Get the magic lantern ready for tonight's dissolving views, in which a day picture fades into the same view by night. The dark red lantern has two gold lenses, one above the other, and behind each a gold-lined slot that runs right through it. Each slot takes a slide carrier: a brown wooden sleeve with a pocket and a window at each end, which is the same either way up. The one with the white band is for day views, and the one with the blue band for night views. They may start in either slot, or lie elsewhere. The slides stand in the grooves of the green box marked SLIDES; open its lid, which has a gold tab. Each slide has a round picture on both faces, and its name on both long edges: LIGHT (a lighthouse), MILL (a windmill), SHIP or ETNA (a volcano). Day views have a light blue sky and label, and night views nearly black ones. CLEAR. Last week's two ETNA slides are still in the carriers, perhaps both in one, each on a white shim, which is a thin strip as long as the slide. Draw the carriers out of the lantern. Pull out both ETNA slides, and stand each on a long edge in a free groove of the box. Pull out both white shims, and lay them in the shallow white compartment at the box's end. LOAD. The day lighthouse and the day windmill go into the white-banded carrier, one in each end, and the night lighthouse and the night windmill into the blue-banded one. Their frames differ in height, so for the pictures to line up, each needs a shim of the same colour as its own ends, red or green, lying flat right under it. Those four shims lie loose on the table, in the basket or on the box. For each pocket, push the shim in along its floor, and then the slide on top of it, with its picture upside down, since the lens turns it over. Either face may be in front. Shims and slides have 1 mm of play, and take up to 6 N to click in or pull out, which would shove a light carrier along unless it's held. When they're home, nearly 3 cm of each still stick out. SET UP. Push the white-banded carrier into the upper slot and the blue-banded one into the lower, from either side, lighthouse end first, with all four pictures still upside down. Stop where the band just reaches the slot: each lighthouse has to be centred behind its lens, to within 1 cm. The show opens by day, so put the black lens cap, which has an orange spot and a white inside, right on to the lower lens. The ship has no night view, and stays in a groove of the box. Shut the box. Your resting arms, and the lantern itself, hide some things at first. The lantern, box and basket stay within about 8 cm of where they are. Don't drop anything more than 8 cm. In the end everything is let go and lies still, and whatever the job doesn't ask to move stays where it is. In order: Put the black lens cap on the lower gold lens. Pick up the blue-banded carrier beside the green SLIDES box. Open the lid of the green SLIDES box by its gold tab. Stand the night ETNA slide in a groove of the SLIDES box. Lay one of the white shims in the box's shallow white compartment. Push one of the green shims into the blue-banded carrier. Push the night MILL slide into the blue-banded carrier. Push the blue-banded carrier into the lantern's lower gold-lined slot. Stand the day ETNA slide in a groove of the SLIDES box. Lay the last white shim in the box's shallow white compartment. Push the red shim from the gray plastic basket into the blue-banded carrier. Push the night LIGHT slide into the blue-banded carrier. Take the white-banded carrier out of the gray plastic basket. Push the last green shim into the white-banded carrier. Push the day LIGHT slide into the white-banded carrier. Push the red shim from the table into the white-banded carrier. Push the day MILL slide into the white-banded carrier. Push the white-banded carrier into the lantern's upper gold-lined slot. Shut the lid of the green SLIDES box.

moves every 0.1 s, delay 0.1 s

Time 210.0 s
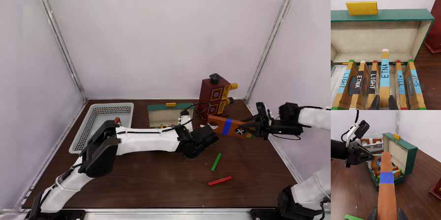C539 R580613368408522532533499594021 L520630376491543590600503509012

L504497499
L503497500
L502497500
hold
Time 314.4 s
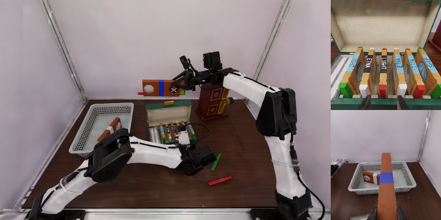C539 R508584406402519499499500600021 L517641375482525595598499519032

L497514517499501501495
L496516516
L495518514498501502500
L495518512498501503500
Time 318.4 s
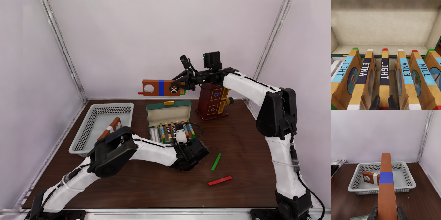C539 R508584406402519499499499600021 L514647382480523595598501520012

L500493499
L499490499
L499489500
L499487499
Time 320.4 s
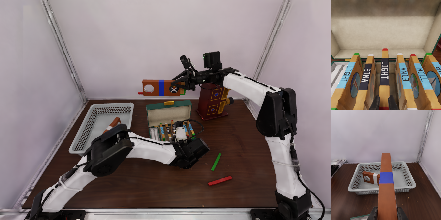C539 R508584406402519499499499600021 L514643382482525595598502518012

L501476501
L500481501503498499490
L500491501
L498502500
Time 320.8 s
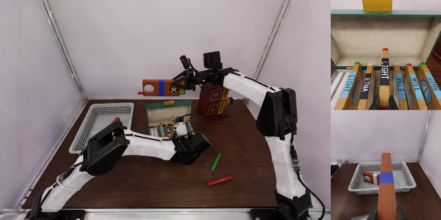C539 R508584406402519499499499600021 L515635382482524596598500518012

L498507500
L499507500
L499508500
L500508500
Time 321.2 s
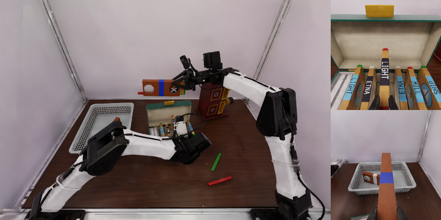C539 R508584406402519499499499600021 L514635382481522596598501520012

L500508500
L500508500
L500508500
L501508500
L500508500
L500506500
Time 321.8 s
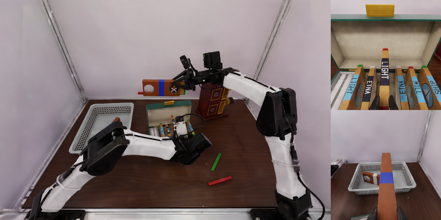C539 R508584406402519499499499600021 L514636382480522595598502520012

L500502500
hold
hold
L503485499500503499490
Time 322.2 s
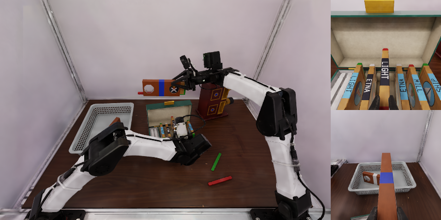C539 R508584406402519499499499600021 L514637382480522595598502520012

L505470499500506499490
L506460498500507499490
L503452490500515498490
L503447482501522496490
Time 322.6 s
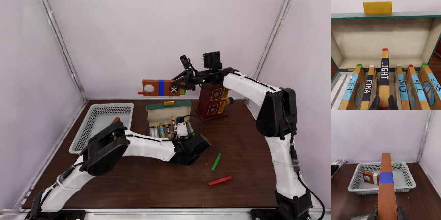C539 R508584406402519499499499600021 L514634382483522596599504517012

L501448475502528495490
L510447473504532492490
L512451473505535491490
L510454474505536492490
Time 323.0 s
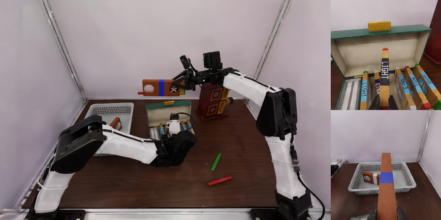C539 R508584406402519499499499600021 L510625375505522597600503495012

L504455477505536493490
L501454478506536493490
L495454480506537494490
L488456484506536494490
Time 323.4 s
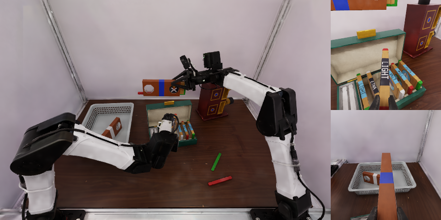C539 R508584406402519499499499600021 L507619367533521592594501466012

L483457487506536495490
L482457485506536494490
L482460483506538495490
L481463482506539495490
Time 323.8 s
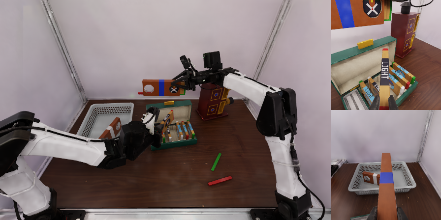C539 R508584406402519499499499600021 L496610367555519582583498445012

L482467483507540496490
L484472482507540497490
R511502490500500497490 L491481480507539498490
R522504480500499495490 L495487478506537499490
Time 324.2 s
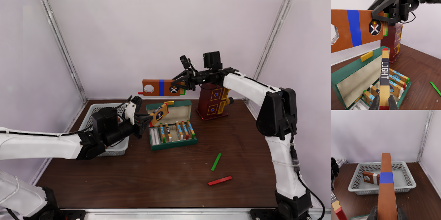C539 R508584406402519499499499600021 L486601370573512567568496426012

R532504471500499492490 L498490477506535499490
R528496476502499494490 L501490477506529499490
R531491475503499495490 L501490481506528498490
R532496473502498495490 L500491485507528497490
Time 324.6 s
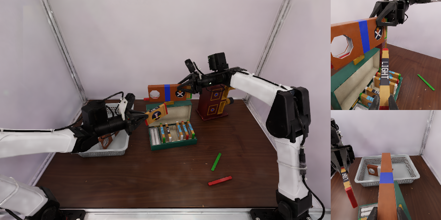C539 R516584399403525500499499600021 L484601369586512550551496414012

R534504470499498494490 L497491490507528497490
R537508469499498493490 L498491496509529497490
R538510468500498494490 L501486496511531495490
R534511468500497494490 L502484496512530494490
